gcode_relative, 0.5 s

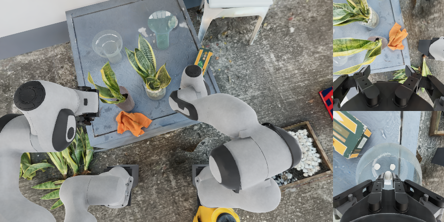R 468 -135 406, -2 1 -100, -96 -28 2, 18. L 325 278 721, 20 2 -98, -98 -1 -20, 85. Camera 127 -37 1394, 26 2 -97, -1 -100 -2

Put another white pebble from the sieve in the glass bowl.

T1 G91 G1 X-0.4 Y-0.1 Z-0.8 A-0.1 B-0.2 C0.1 S0.0
